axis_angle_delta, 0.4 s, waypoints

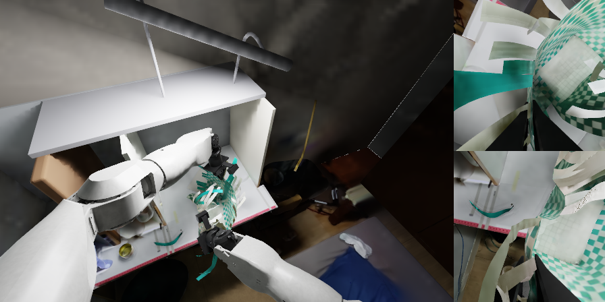R 450 146 119, 40 41 -82, 57 -81 -13, 13. L 682 81 193, -19 -21 -96, -81 59 3, 6. Base. Camera 155 61 958, 67 -1 -74, -2 -100 0

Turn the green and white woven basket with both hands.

right position: -0.4 0.5 0.0; rotation: 0.48 0.01 0.88 1.2; gripper: 4.7
left position: -0.3 -0.5 -0.5; rotation: -0.47 0.11 0.88 1.3; gripper: 4.6
base: 0.0 0.0 0.1
